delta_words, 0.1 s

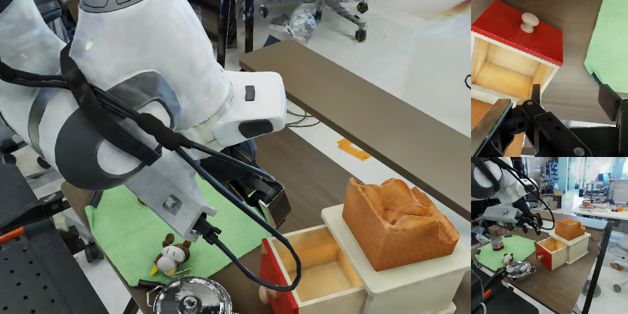R 29 464 451, 34 92 19, -65 9 75, 66. Camera 614, 0 64 77, 100 0 0

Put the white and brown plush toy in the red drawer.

R left 38 down 20 away 8 tipnear 5 ccw 9 tipleft 6 open 1
